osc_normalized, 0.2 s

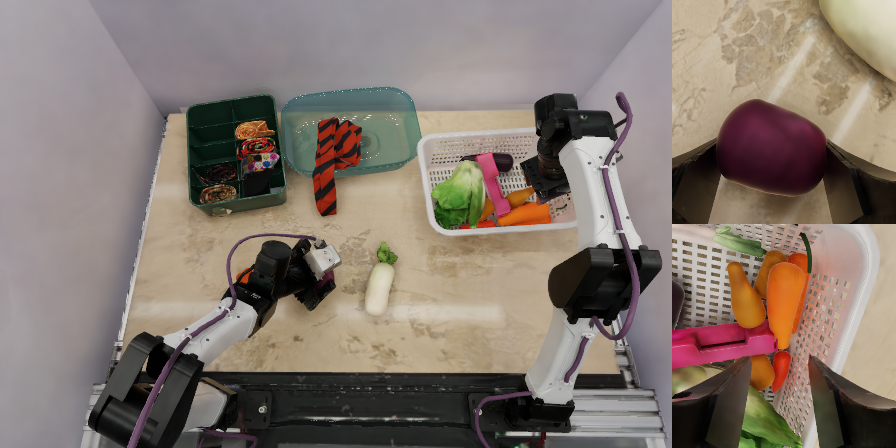R 443 -370 153, 8 -46 -89, -96 -26 5, 49. L 283 107 37, 42 -66 -62, -85 -53 0, 74. Camera 46 52 921, 38 2 -92, 1 -100 -2

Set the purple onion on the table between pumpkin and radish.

[-0.002, -0.001, -0.001, 0.000, 0.004, -0.002, -0.12, 0.000, 0.000, 0.000, 0.000, 0.000, 0.000, 0.19]
